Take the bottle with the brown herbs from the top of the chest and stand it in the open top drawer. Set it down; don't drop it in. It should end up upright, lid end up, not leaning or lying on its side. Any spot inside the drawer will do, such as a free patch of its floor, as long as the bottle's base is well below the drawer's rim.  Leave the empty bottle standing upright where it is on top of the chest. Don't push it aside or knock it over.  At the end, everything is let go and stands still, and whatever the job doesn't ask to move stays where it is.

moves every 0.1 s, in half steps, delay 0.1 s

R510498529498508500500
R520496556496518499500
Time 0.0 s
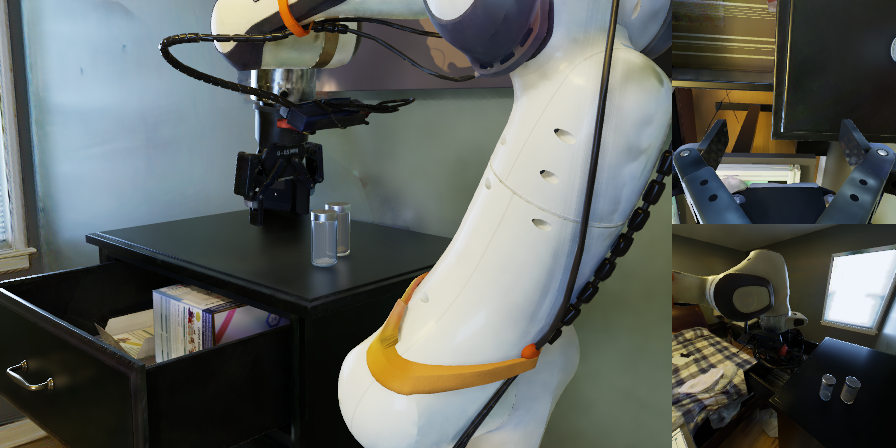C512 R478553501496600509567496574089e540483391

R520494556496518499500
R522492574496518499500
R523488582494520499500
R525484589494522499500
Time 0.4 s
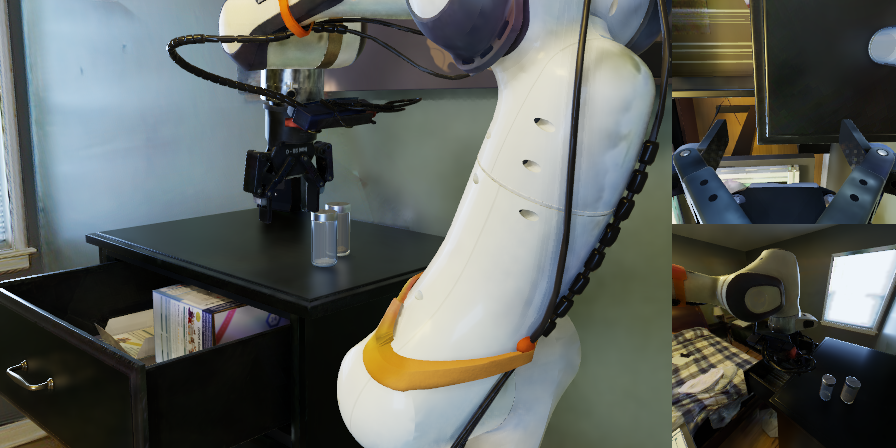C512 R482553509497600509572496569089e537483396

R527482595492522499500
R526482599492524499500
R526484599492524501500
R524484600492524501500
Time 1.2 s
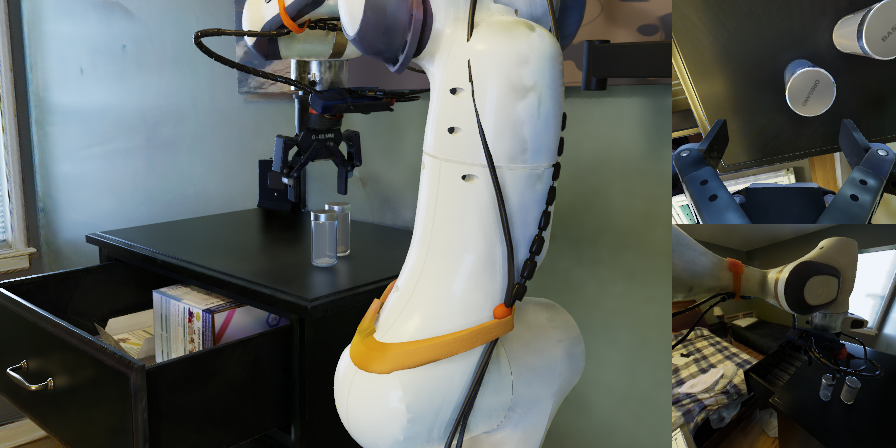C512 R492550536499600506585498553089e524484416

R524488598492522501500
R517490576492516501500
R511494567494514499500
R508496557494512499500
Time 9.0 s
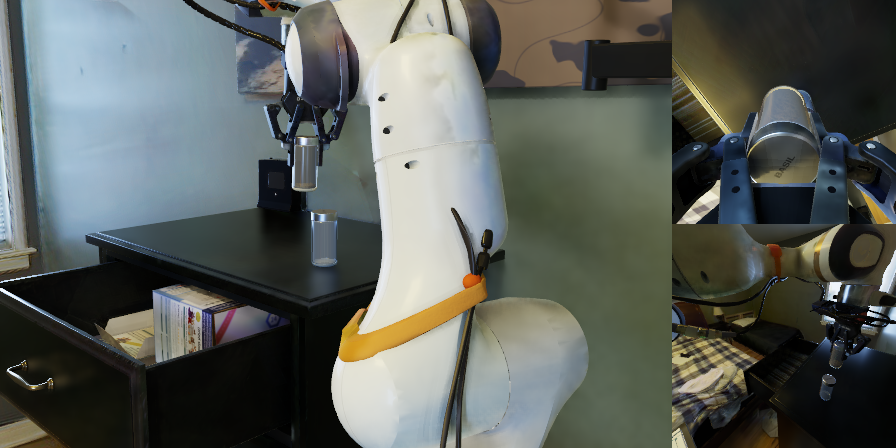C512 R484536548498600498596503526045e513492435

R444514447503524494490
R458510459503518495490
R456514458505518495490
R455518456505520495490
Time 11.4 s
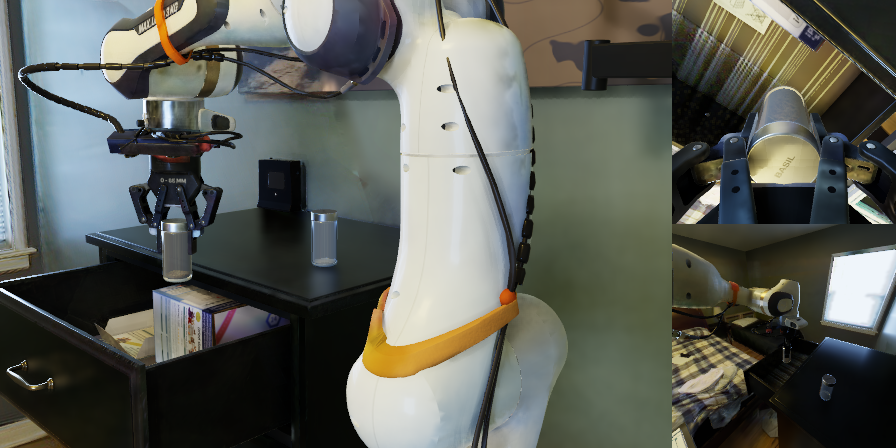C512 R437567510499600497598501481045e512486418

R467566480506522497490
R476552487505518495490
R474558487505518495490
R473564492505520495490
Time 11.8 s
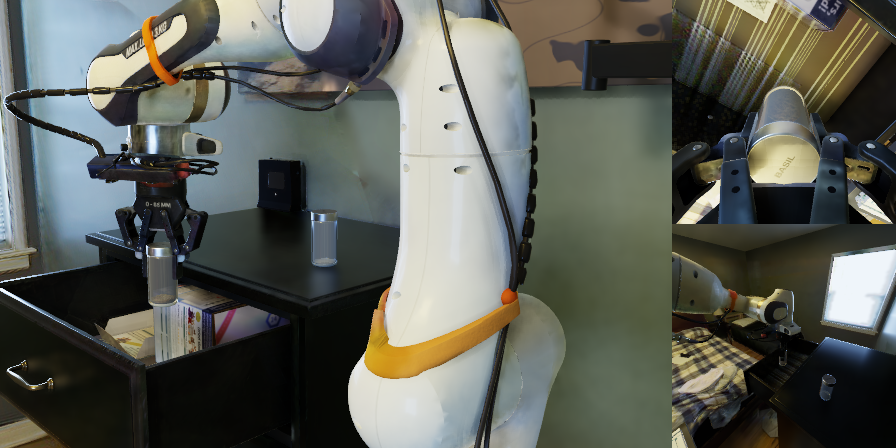C512 R432576505499600497596501474045e511486418

R468578490506522497490
R475562497505516495490
R477568497505512495490
R476572499506508497490
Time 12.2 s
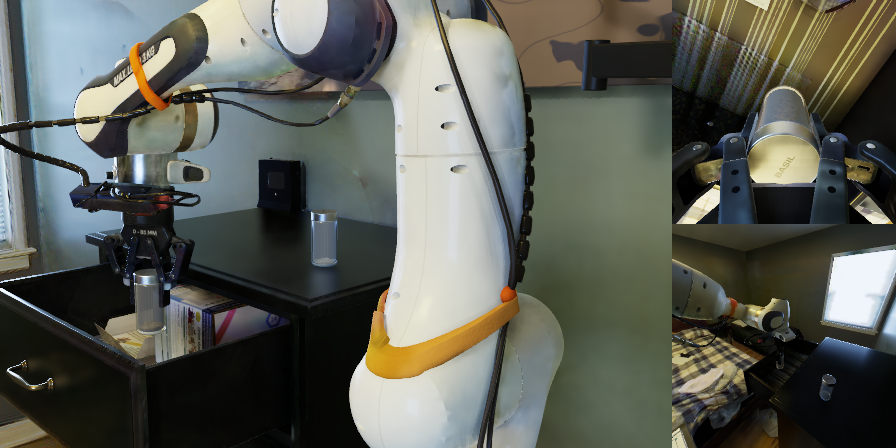C512 R429585502499600498595500468045e509487419

R473582498506506497490
R480564503504504497490
R482570502503504495490
R482574504504504497490
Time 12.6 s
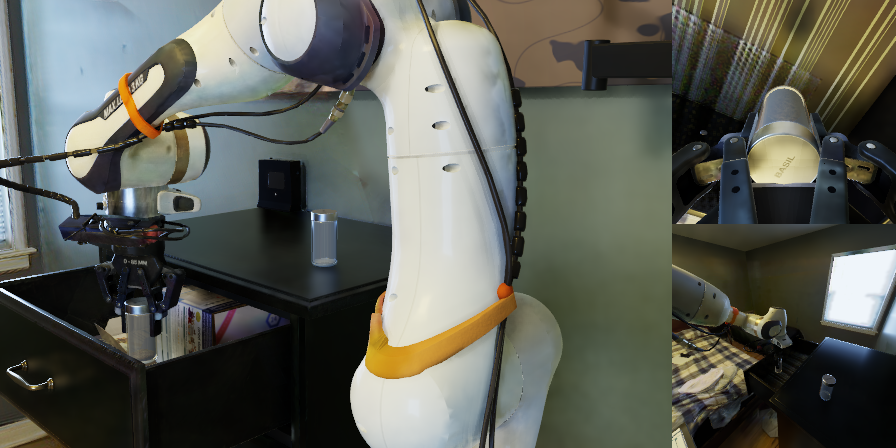C512 R426595500499600498595500468045e505488420

R485568506504506497490
R485574506504506497490
R485574506504504497490
R487566508
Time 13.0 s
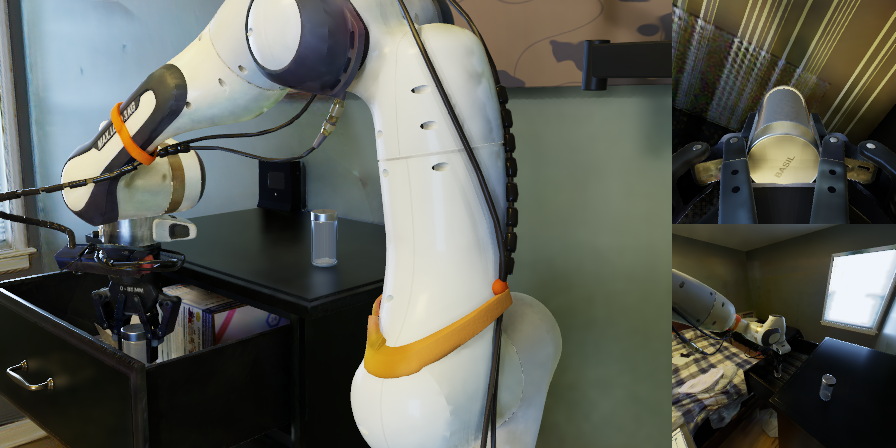C512 R425606499500600499595500468045e502490423

R489558508
R491544509
R491534511502506500490
R491524511502506500490
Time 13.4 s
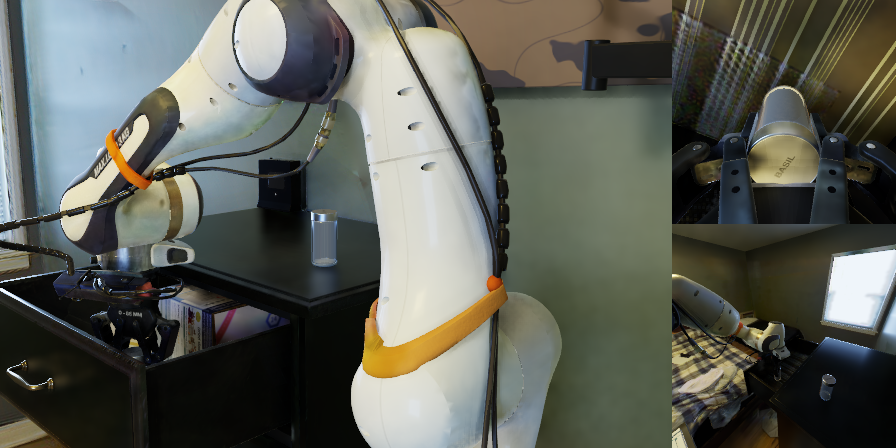C512 R424613499500600499595499468045e499492425

R491518511
R491514509
R493510509
R493510509
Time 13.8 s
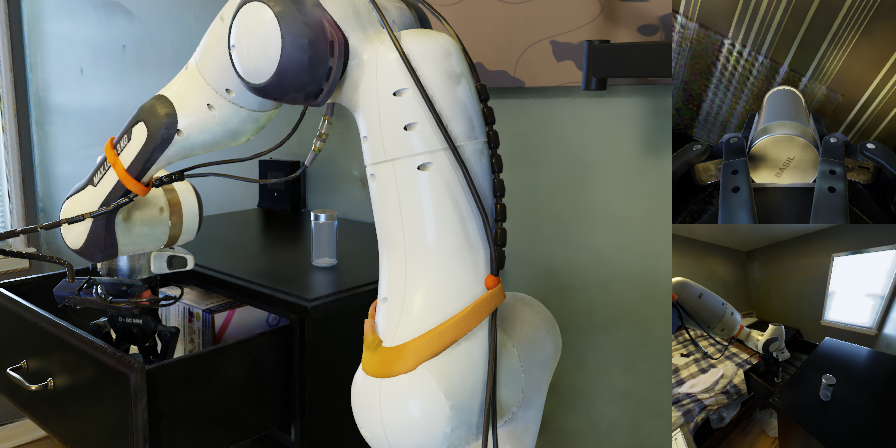C512 R424615499500600499595499468045e498492425

R493508509
R493508509502504500528
R491508509502504500528
R491506509502504500528
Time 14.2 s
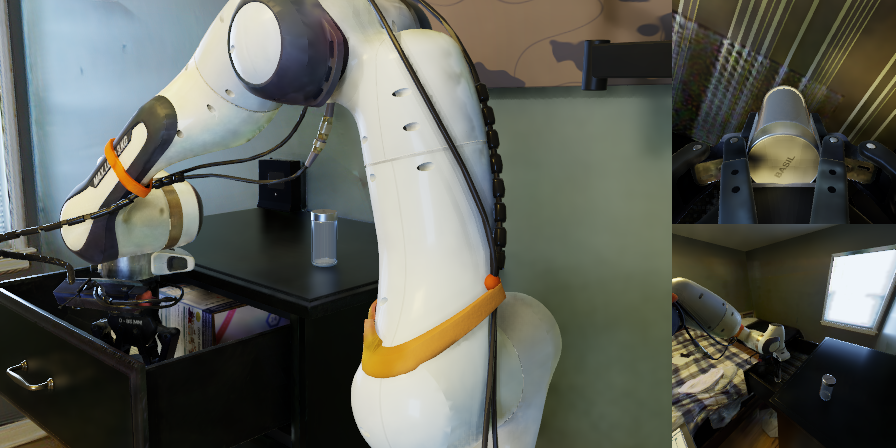C512 R424615499500600499595500468053e498492425

R493508509502504500520
R495506507502504500510
R497504506
R499502506
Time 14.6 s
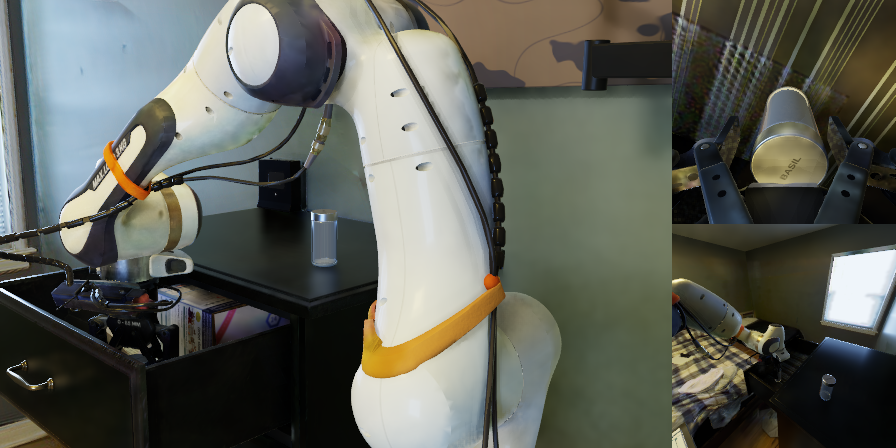C512 R423616499500600500594500466072e498493426

R499498506
R499498504
hold
hold
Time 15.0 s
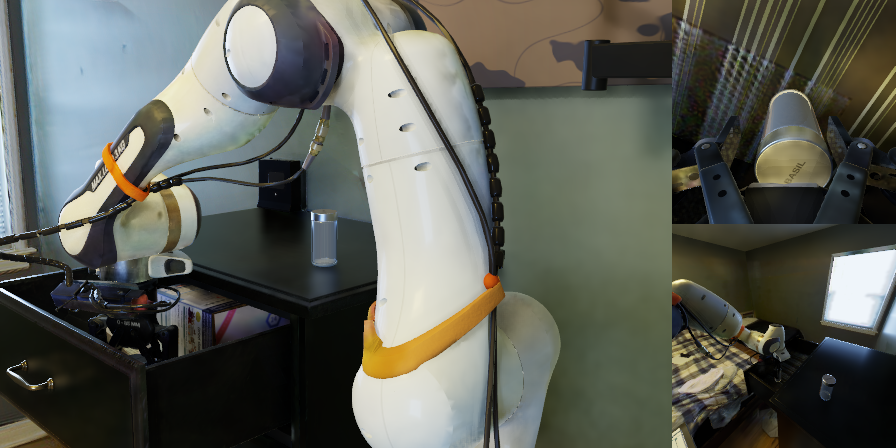C512 R423616500500600500594500465072e497493426

hold
hold
R502472500500498498516
R502444500500498498516
R504398499500498498513
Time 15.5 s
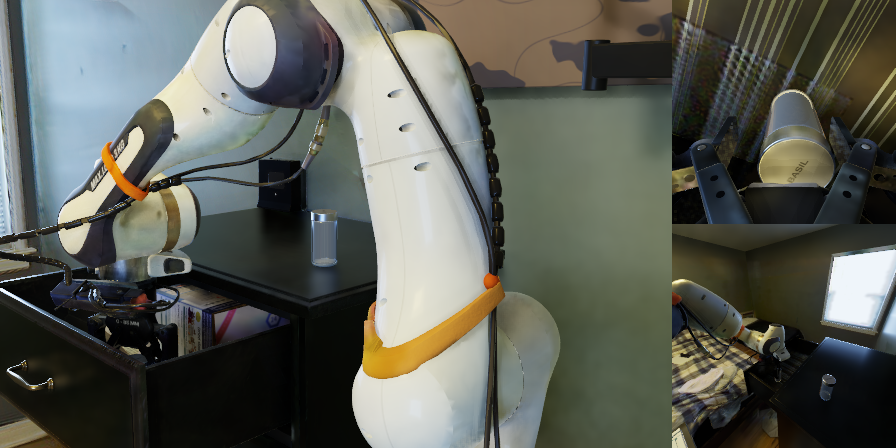C512 R422615501500600500594501465085e498492425

R509358495
R513332492
R517322490
R517324490
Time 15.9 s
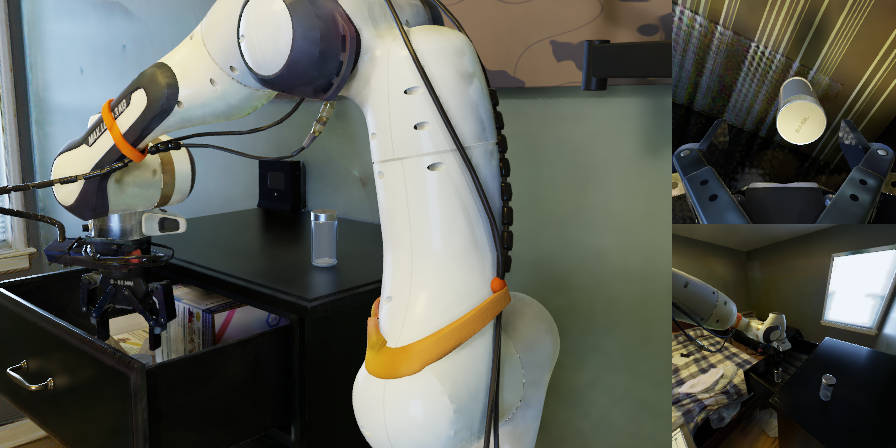C512 R421591501499600500594501466088e503489421

R517330490
R515384492
R513434494
R513478494
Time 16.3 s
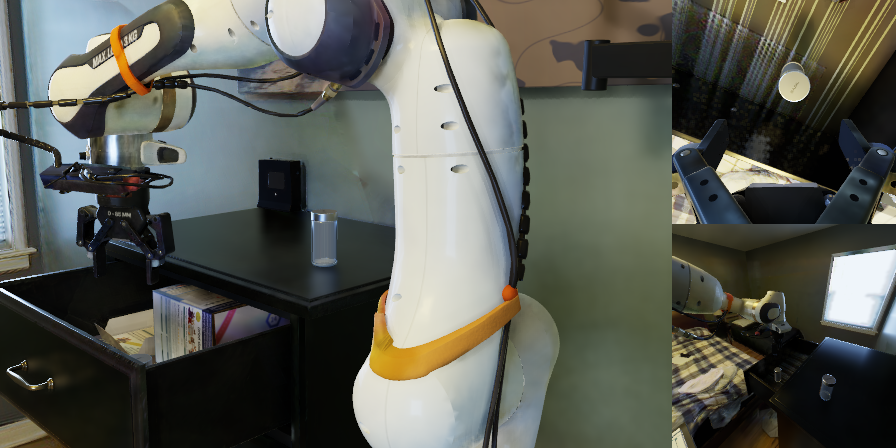C512 R422573501498600501594502466088e508487418

R514500496
R512504496
R512502496
R510502497
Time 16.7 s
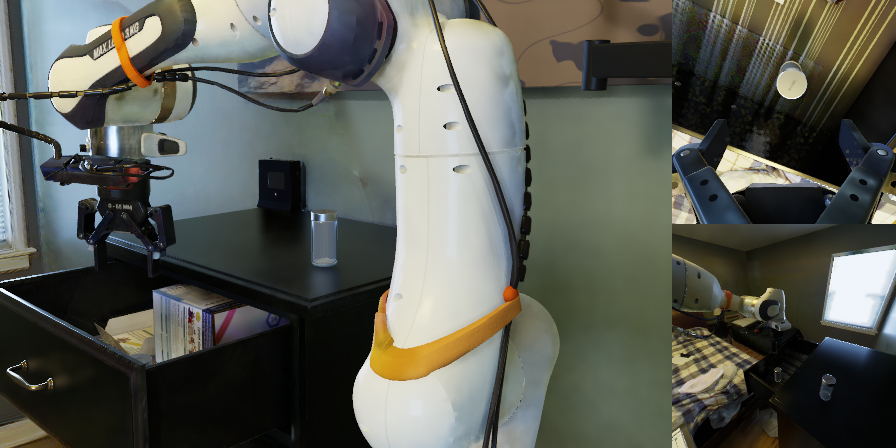C512 R423573500500600500594500466088e508487417

R506500497
R504500497
R502498498
hold
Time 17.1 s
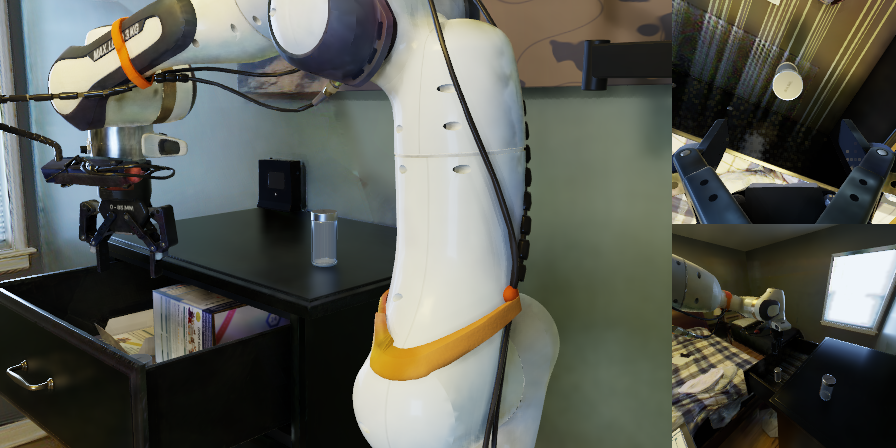C512 R423573500501600500594500466088e508487417

hold
hold
hold
hold
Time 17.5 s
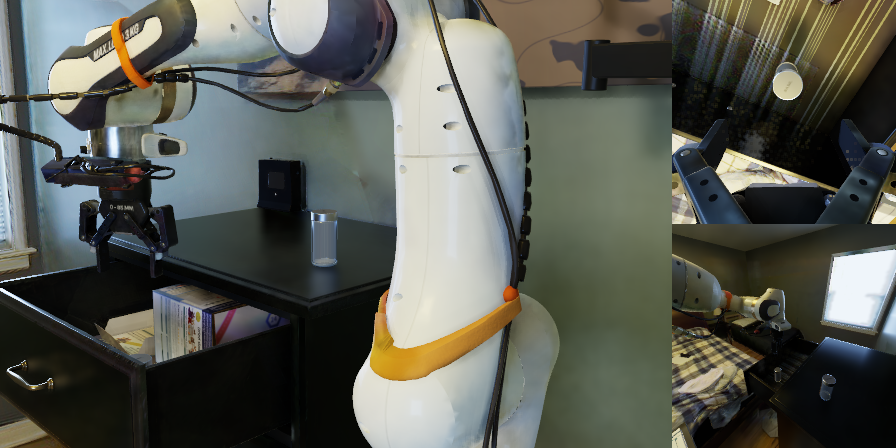C512 R423573500501600500594500466088e508487417

hold
hold
hold
hold
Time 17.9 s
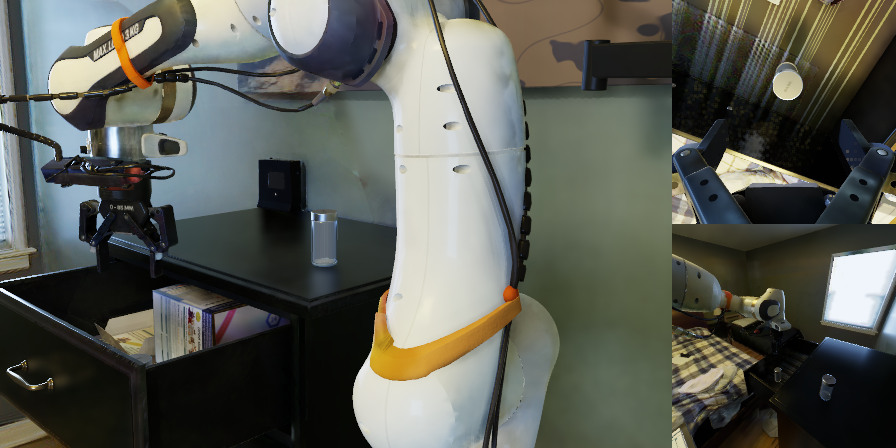C512 R423573500501600500594500466088e508487417

hold
hold
hold
hold
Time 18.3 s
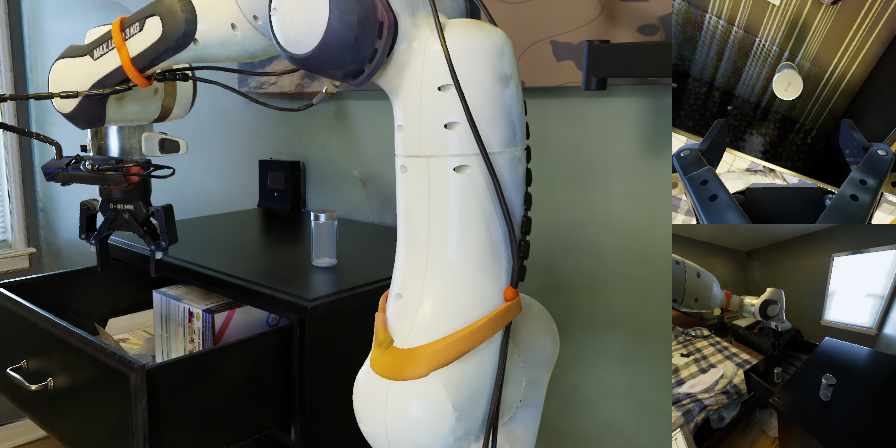C512 R423573500500600500594500466088e508487417

done
